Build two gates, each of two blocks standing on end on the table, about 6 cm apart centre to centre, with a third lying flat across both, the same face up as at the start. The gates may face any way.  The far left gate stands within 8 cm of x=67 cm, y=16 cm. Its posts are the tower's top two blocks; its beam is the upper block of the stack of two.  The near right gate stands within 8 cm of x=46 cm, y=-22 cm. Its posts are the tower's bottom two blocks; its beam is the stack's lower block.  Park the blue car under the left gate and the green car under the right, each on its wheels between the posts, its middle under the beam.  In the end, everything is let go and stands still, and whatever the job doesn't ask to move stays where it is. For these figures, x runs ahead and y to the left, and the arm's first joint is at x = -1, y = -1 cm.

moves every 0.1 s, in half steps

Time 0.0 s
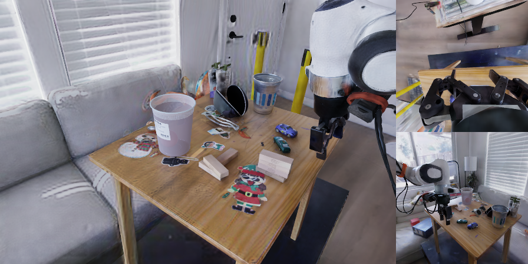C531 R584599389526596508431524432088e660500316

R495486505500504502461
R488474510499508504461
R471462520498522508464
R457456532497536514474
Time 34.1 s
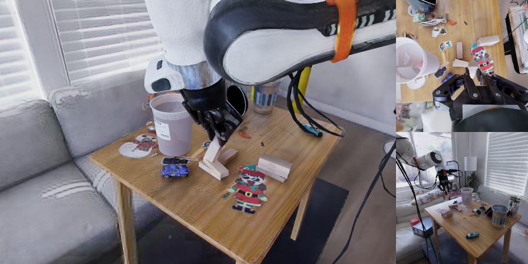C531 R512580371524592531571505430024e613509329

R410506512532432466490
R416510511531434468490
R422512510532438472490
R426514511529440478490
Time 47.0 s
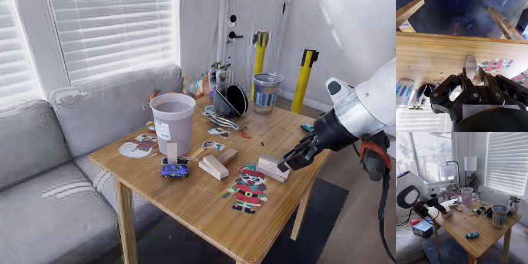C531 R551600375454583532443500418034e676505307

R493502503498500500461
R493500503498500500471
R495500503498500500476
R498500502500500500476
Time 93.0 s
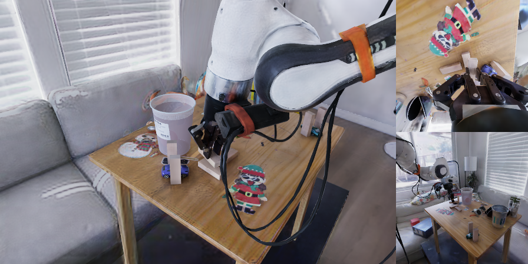C531 R508594379489598519412499453023e627504333

R443404468498536498490
R434414472499536496490
R430432483499536496490
R428444491499534496490
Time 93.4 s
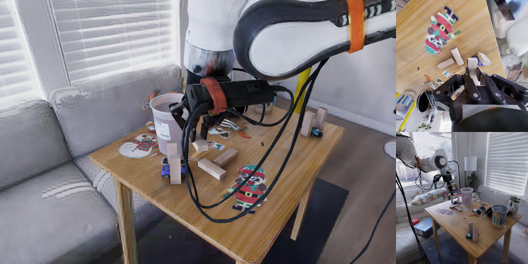C531 R499582376491598519406498467023e621506334

R428462501501530496490
R429474506501526496490
R439496508501518496490
R450512506499514496490
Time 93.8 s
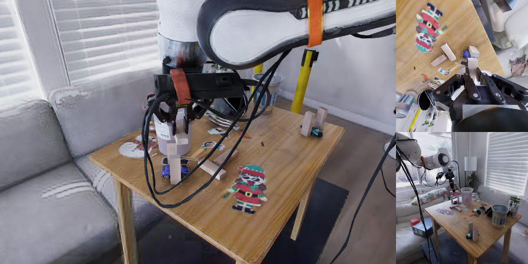C531 R489580379494598520403499476023e611511336

R469520502499510496490
R484522499499508496490
R495514495498506498490
R502506492500506498490
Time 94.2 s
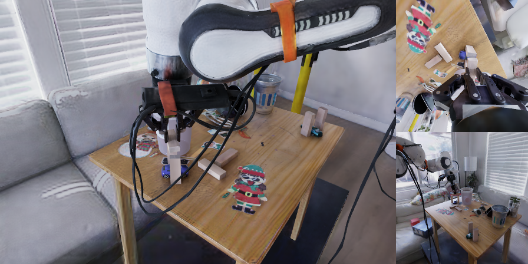C531 R486586380496598520403500477023e606515337

R504496493500506500490
R502490492500506500490
R502488492500506502490
R502488492500506502490
R502488492500506502490
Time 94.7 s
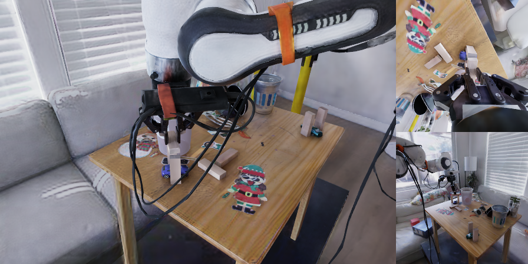C531 R486587380496598520403501478023e605515337

R502488492
R504488493
R504490491
R506492491
